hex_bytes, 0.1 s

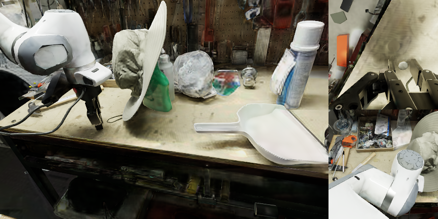R -253 415 546, -1 100 -1, -24 0 97, 30. Camera 430, -5 57 82, 100 9 0

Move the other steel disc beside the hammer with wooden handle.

7FB8007FE800800800AC8
